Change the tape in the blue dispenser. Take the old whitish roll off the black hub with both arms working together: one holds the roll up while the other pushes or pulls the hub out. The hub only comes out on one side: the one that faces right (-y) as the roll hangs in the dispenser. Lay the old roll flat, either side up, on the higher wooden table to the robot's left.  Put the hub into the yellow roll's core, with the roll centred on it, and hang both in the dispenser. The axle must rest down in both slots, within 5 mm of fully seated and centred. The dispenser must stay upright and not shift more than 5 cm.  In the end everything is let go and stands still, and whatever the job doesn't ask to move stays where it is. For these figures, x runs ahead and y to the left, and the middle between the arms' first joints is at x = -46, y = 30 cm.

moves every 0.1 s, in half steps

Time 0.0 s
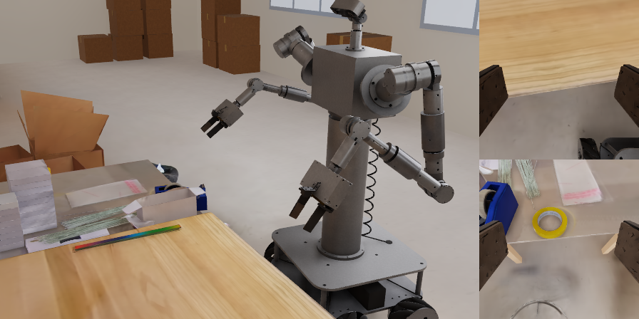C521 R460670783427562473465499594078e598647832 L539671573447583480464500593078e649662609

R497502501e496502499
R489510500497504497500e488510493 L497498503
R480518503494512493500e475522487 L497498503
R468526505490516492500e463530480
R459534508487520489500e453536472
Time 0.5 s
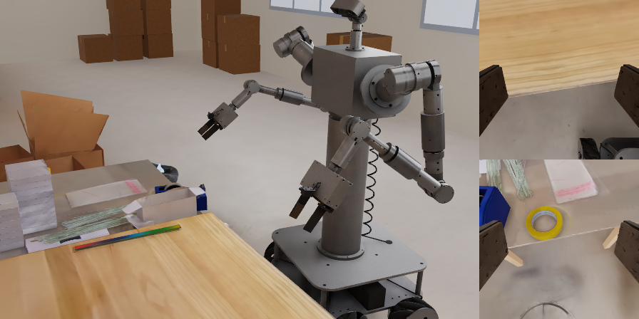C521 R454675785427565477475506597078e593651829 L539671573447583480464500593078e649662609

R450542507484526486500e441542463
R444546501480530484500e431546455
R440550495479534482500e423544448
R439550486476536478500e413542440
R439550473474538478500e410538432
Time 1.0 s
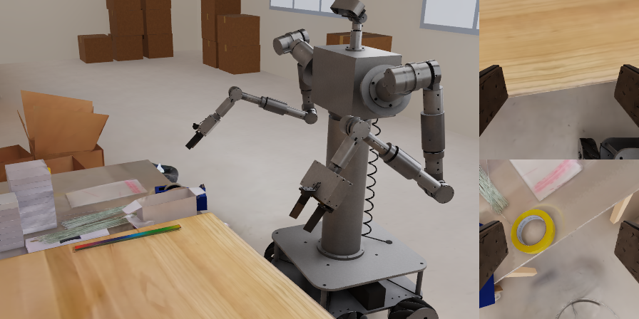C521 R440689786434574486510528596078e574662816 L539671573447583480464500593078e649662609

R442550461473542475500e407530423
R447546448474542473500e405522418
R452538433474542473500e404514413
R461534422476542472500e408504408
R468526407477540470500e411494405
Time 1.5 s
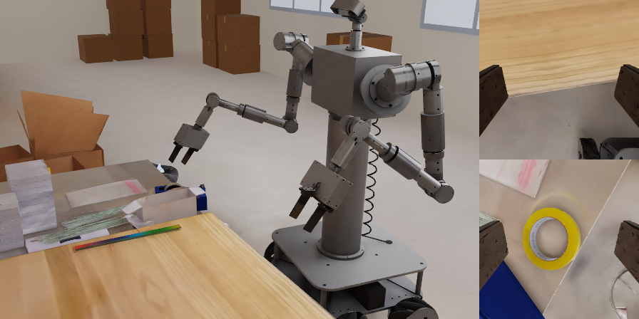C521 R428702772450586491556540573078e551665795 L539671573447583480464500593078e649662609

R477514395479540471500e414484404
R485502390483538470500e422476405
R495494387487534472500e430468408
R504484386490532475500e440462414
R511476389494530476500e449458419
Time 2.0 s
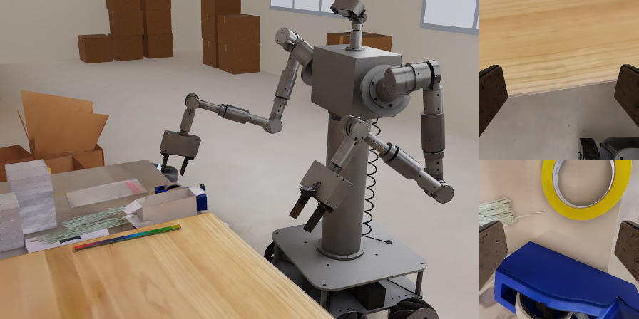C521 R427703745472596492586529542078e532659772 L539671573447583480464500593078e649662609

R515468397497526480500e456456424
R518464406498522482500e464456431
R519464420499518485500e470460442
R519464432502514488500e478464451
R518468447503512491500e482470461
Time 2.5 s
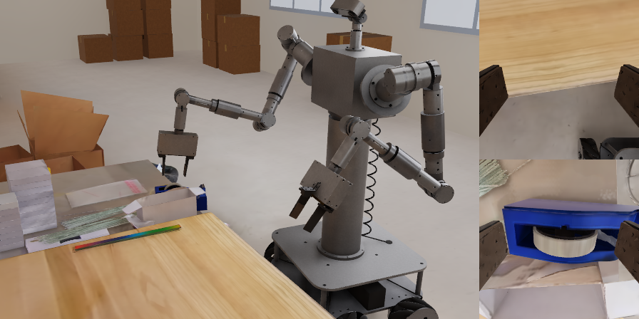C521 R432695725486599495596515524078e524649757 L539671573447583480464500593078e649662609

R513474460502508494500e489476472
R506484477503504497500e494486483
R504492489e498494493
R501494496
R499496497
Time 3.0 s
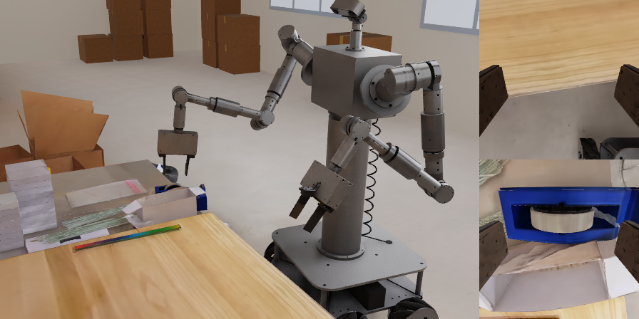C521 R433693721489599497597512521078e523646754 L539671573447583480464500593078e649662609

R499496497
R501496498
R501496498
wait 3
R496526499e504504506
R492578497e508512512
R494592498e512514515
R499548502e505508508
R500510500
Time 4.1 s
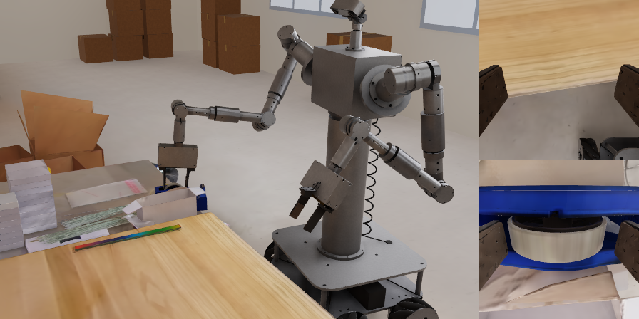C521 R433707721489599498597511521078e524648756 L539671573447583480464500593078e649662609

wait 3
R498502499
R498506499
R498506499
R498506499
R498506499e492508516
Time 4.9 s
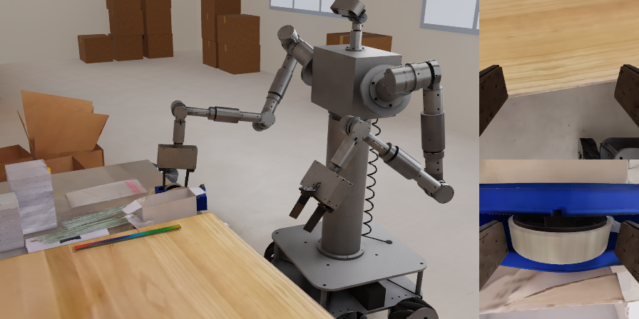C521 R432707720488599497597512521078e524648756 L539671573447583480464500593078e649662609

R498506499e491510518
R495508502
R497506501
R498506499
R498506499
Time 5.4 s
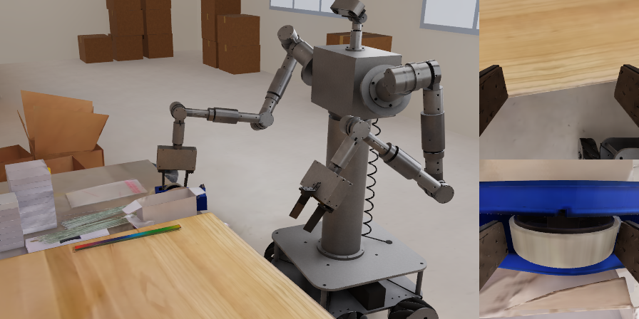C521 R432709720489599497597512521078e522649758 L539671573447583480464500593078e649662609

hold
Re497504509
Re497504509
hold
hold
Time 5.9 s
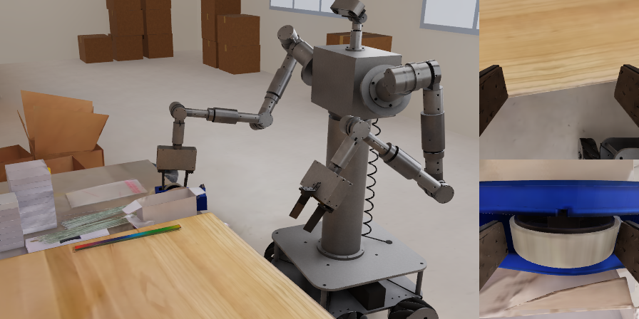C521 R432709720489599497597512521078e521649759 L539671573447583480464500593078e649662609

hold
R500502500500502500491
R498500499500502500491
R498500499499500502482
R498502499499498502482
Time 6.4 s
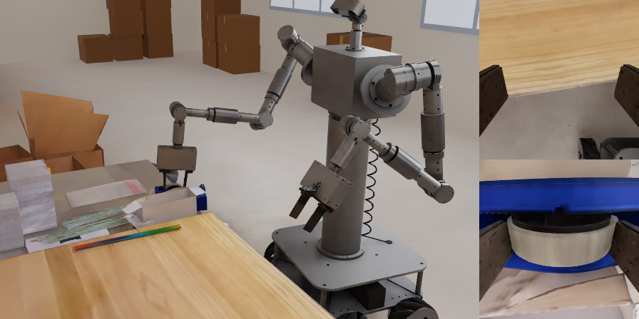C521 R432708719489599497597512519070e522649759 L539671573447583480464500593078e649662609

R499502504500498500482
R499498502500498500491
R499500502500500500491
R499502502500500500491
hold
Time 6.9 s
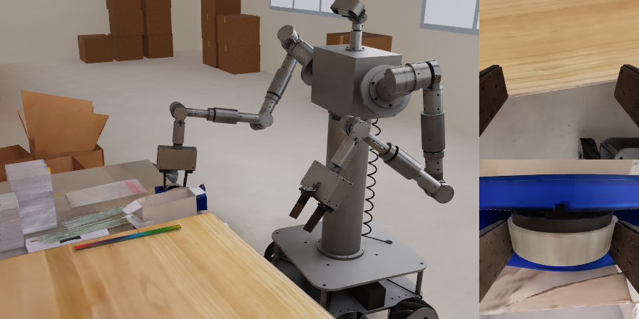C521 R432709719489599496597512520069e522649759 L539671573447583480464500593078e649662609

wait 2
R499496502 L492500510500508506500
R499492502 L486498520498514510500
R500492500 L494500517500510506500
R500492500 L494500517499510508491
R500488500 L488500521498514512491
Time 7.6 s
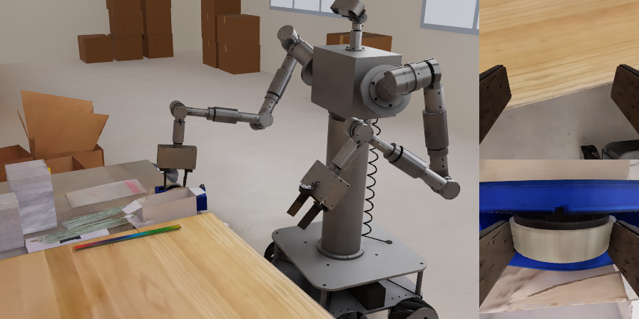C521 R432707720489599497597512520067e522649759 L536670577439578484475499597072e655660612

R500490500 L494502517499510508500
R500490500500500500482e491504512 L494502517499510508494
R500486500500500500482e491504512 L487500523498514510495
R499488497500500500482 L492500516500510506500
R499490497500500500482 L492500516499510508495
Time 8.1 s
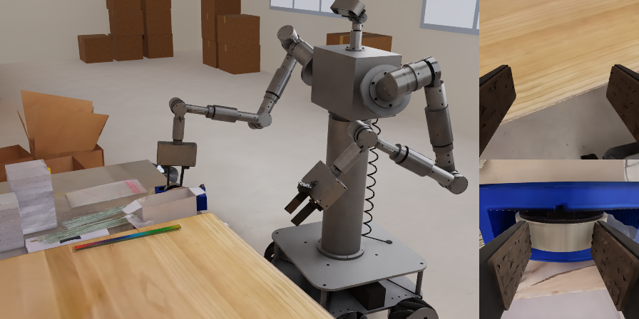C521 R432704720489599497597511520039e520649760 L533670582432572491485499599065e661657615

R498486499499500502482 L488500521498514512495
R500488500499500502482 L494502517500510506500
R503484499500498500482 L494500517500510506494
R501478498501498498486 L487498523498514512494
R500484500500500500489 L492500516497510508500
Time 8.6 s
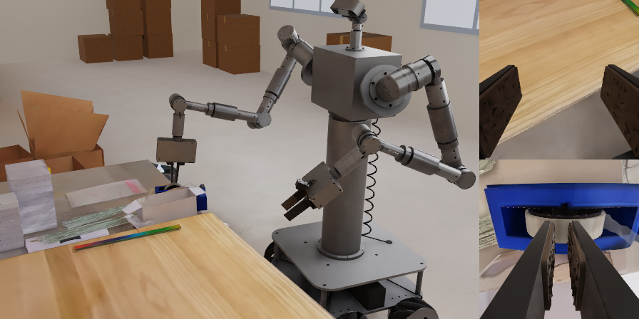C521 R432700720488599497597512520005e519649760 L530669587425566498497499600057e667654616

R500480500500500500492 L496502511499508504494
R501474498e487498506 L493500512500508506495
R501472498e487498506 L493500514499508508500
R498476499 L495500513500508506500
R500476500 L496500511500508504495
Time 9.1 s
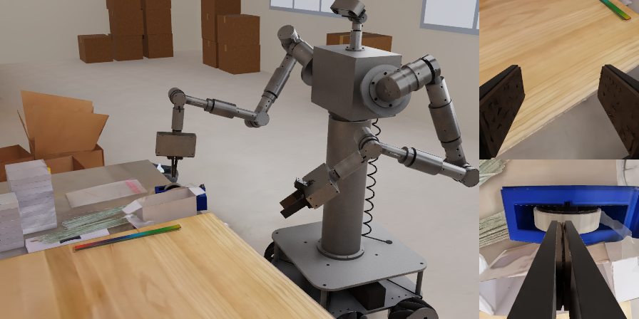C521 R432694720488599497597512521000e517648760 L528669591421561504505500600051e670651615

R501472498 L494500511498508506495
R501470498 L494500511498506506500
R501472498 L496500511500506504500
R501476498 L495500509500506504500
R500482500 L496500505
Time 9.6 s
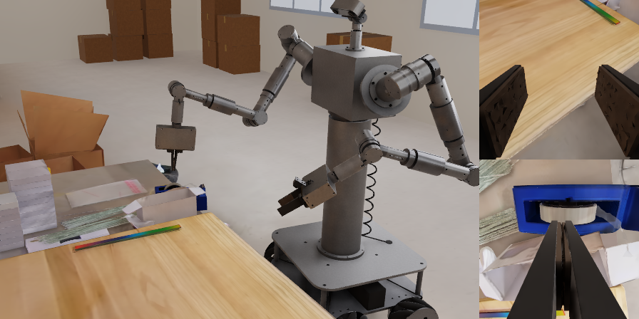C521 R432688720489599497597512520000e515647759 L527669593419558508510501599048e672650613

R501492498502474501500 L494500511499506504494
R501498498506448502500 L493500514497510508494
R500500500506446502500 L493500514499510508500
R499500502506456500500 L495500513500508506500
R500500500506460500500 L496500511499508504495
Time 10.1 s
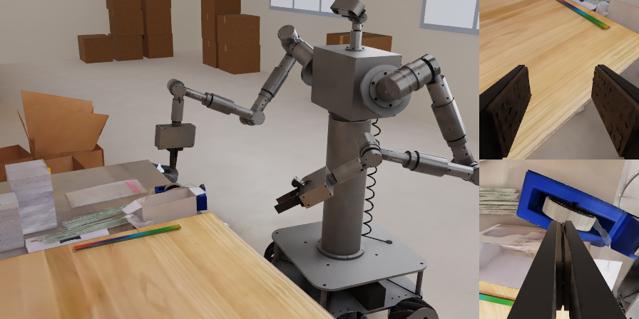C521 R431686720488599497581512558000e513647763 L525669597416553513518503598042e674648611

R500500500504462501500 L494500511499506504495
R500498500504464501500 L495500509500506506500
R502500501504468500500 L495500509500506504500e507492481
R501500498504472500500 L497500508499504502500
R501500498502474501500 L497500508499504504500
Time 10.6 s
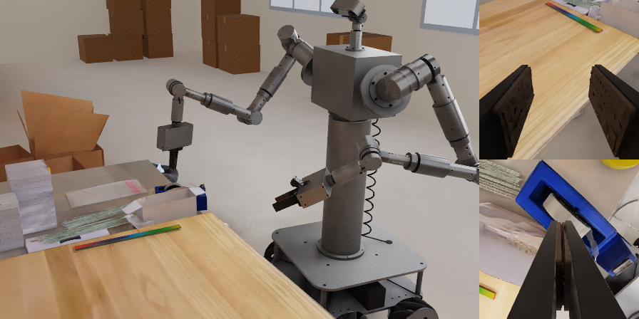C521 R431686720488599497559509580000e511648766 L524669599415550517523505597039e675647607

R500500500502480501500 L498500506
R500500500502482501500 L499500504499504502495
R500500500502480501500 L496500505499504502495
R503500499502482501500 L497500503499504502500
R503500499503484499500 L498500506
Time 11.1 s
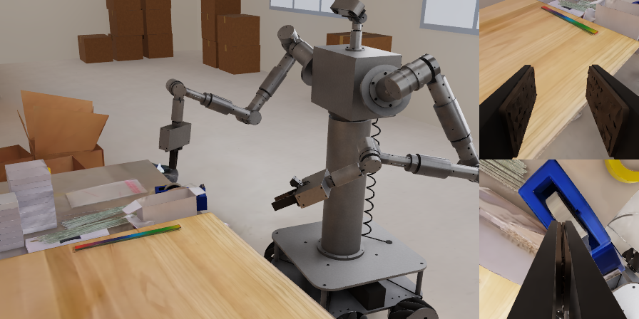C521 R431686720488599497544508589000e510648767 L523669600415549520526505596035e676647605

R500500500503484499500 L499500504499502502500
R500500500502484501500 L497500503499502504500
R501500498502484501500 L497500503501504503500
R501500498500484500500 L498500506
R500500500500484500500 L498500506499502502500
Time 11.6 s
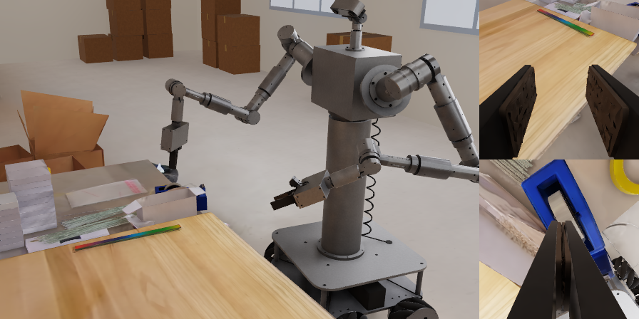C521 R431686720488599497530507595000e508648769 L523669602415547522528506596035e676646603

R502500501502486501500 L499500504499502504500
R502500501502484501500 L499500504
R500500500503484499500 L499500504499504502500
R500500500503488499500 L497500503
R501500498506448502500
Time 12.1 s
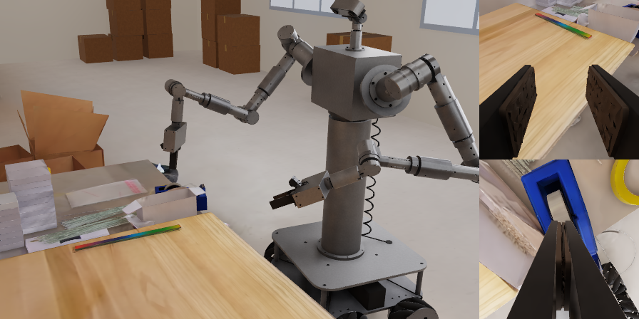C521 R431687720488599497510504599000e507648771 L522669603414546524530507595035e676645601

R501498498510408502500
R499498502512400502500
R499500502512398502500
R499500502512398502500
R499500502512400502500
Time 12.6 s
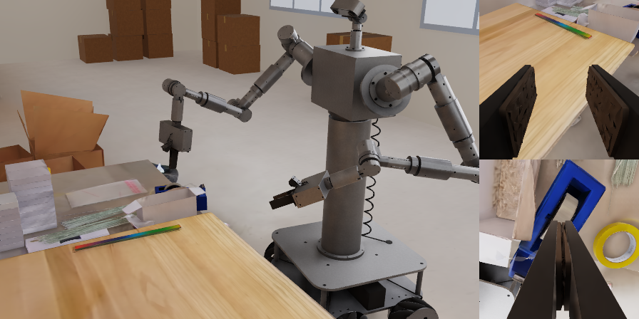C521 R432686720489599497424493565000e500648780 L522669603414545524530507595035e676646601

R499500502508444503500
R499500502502488501500
hold
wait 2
R501500498494546498540
R501500498490590498540
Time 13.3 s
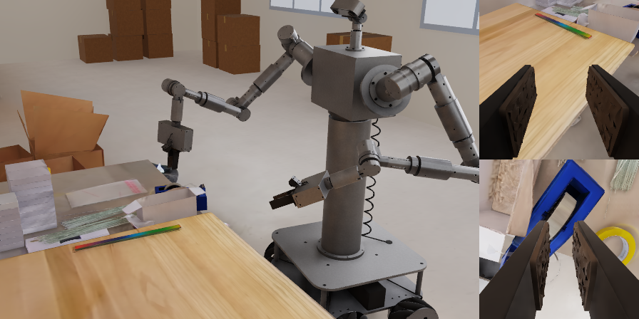C521 R431686720488599497431494572027e499647780 L522669603414545524530507595035e676646601

R503500497488600498540
R503500497486602497540
R503502499486602497527
R503502499488600498506
R503500499489600496500
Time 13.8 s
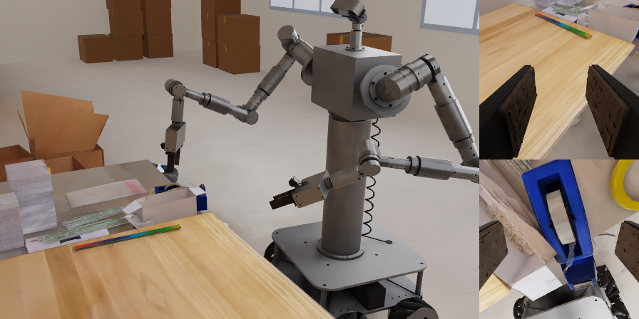C521 R432687721489599498522505598078e507649771 L522669603414545524530507595035e676646601

R503500499487602495500
R501500496486602497500
R501500496488602498500
R503500497488600498500
R503500497488600498500
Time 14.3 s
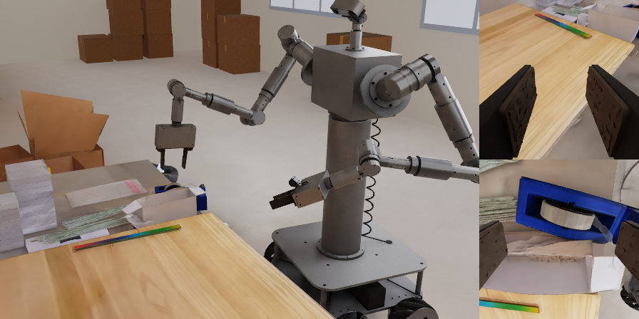C521 R432687721489599498593512535078e514647761 L522669603414545524530507595035e676646601

R503512499492556497500
R503524499498510499500
R502528501
R502528501
R502516501
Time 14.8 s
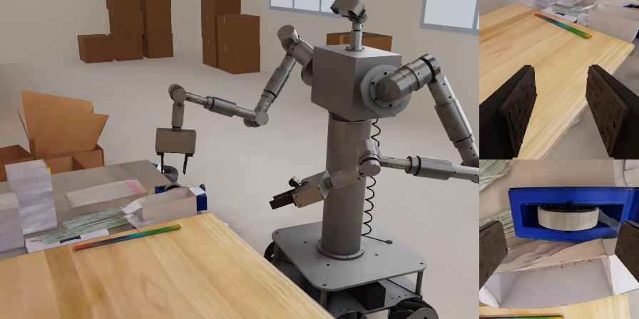C521 R432692721488599497597512521078e517648760 L522669603414545524530507595035e676646601

R502514501
R503520499
R502520501
R502518501
R502516501
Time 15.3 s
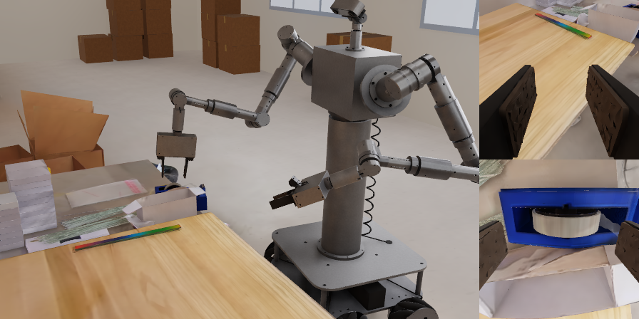C521 R432696721488599497597512521078e518649761 L522669603414545524530507595035e676646601

R503516499
R502512501
R502510501
R500510500
R501512498
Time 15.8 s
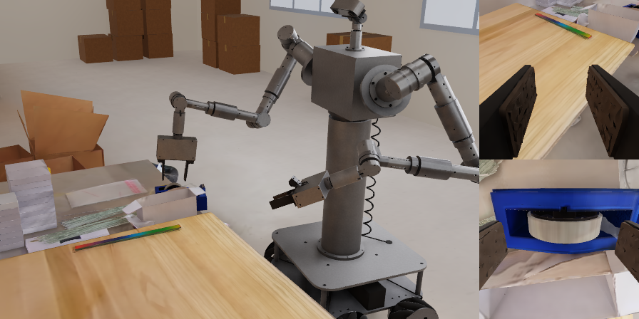C521 R432699721488599497597512521078e519650761 L522669603414545524530507595035e676646601

R503510499
R502508501
R500508500e496504511
R500508500e496504511
R499506502
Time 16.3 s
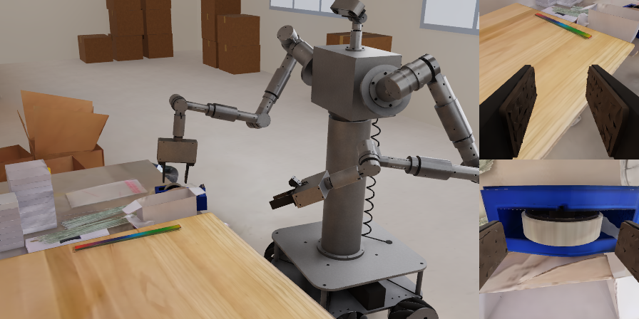C521 R433701720488599497597512521078e519650762 L522669603414545524530507595035e676646601

R502506501
R502506501
R502508501
R500506500
R500506500
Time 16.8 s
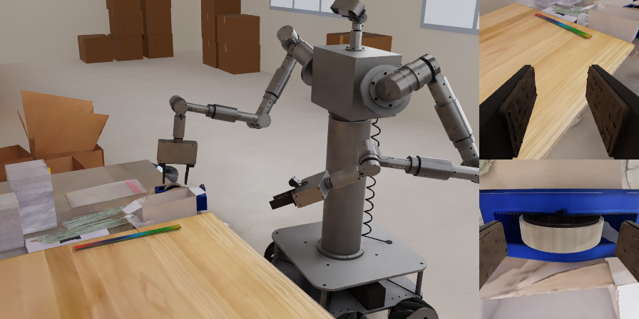C521 R432703721488599497597512521078e519651763 L522669603414545524530507595035e676646601

R501506498
R501506498
R500506500
hold
hold
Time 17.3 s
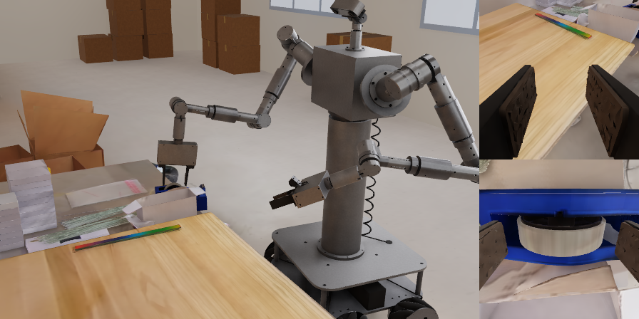C521 R432704721488599497597512521078e520651763 L522669603414545524530507595035e676646601

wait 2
R500502500
R501506498
R501506498
R500506500
R498506499500502500500
R499508497
